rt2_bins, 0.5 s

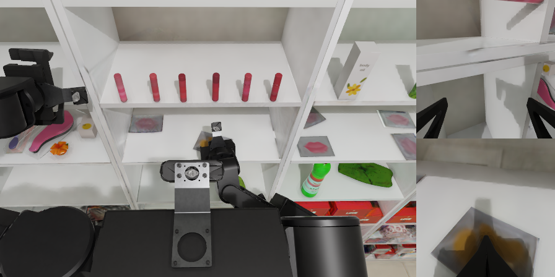R 430 -49 14, 89 15 -43, 17 -99 1, 0. L 338 294 338, 93 -3 -36, -36 3 -93, 99. Camera -144 -15 715, 65 -2 -76, -2 -100 1

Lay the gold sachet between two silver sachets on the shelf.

0 95 121 128 128 122 121 255 128 128 128 128 128 128 2
